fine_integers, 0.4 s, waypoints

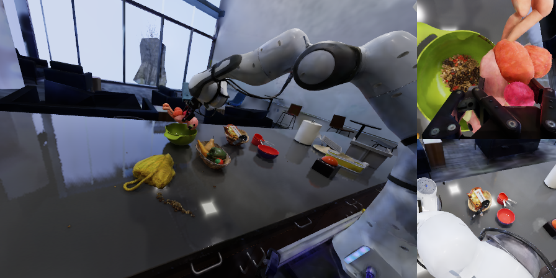R 813 309 160, 50 27 -82, 87 -21 46, 63. Camera -10 592 425, 79 -47 -40, -41 -88 22
81320,30875,16033,21759,18923,8751,6319

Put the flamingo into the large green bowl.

82013,32017,16097,22091,18184,8711,2444
